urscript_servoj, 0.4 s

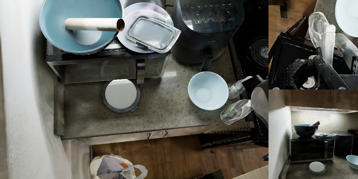R joints -13 -11 -18 -135 -5 124 58, 403 -252 264, -1 -2 -100, 100 9 -1, 41. Camera 342 252 1126, 27 -10 -96, -34 -94 0
servoj([-0.2220, -0.1994, -0.3219, -2.3545, -0.0872, 2.1699, 1.0098])
rq_move(135)

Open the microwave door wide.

servoj([-0.2175, -0.2580, -0.3189, -2.2949, -0.0823, 2.0466, 1.0109])
rq_move(75)
